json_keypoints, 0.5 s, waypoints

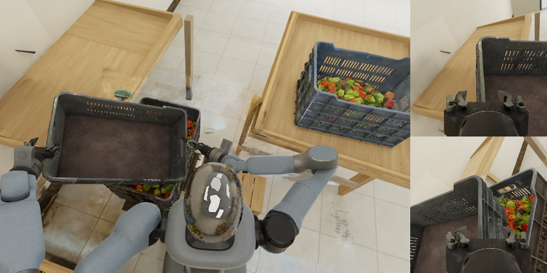R 448 133 986, 58 74 -35, 25 -57 -79, 73. L 283 644 1210, 79 32 -52, 13 -92 -36, 66. Camera -115 17 1999, 50 2 -87, 6 -100 1
{"right": {"points": [379.1, 44.5, 1028.2, 436.7, 159.5, 1022.8, 459.9, 106.6, 949.5]}, "left": {"points": [188.2, 605.4, 1273.2, 288.8, 603.8, 1194.8, 277.4, 683.5, 1226.2]}}

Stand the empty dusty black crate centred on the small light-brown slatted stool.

{"right": {"points": [382.4, 65.7, 1007.3, 440.8, 177.9, 997.5, 460.9, 131.5, 932.5]}, "left": {"points": [204.6, 621.7, 1234.9, 304.7, 625.4, 1158.5, 294.4, 695.7, 1186.6]}}
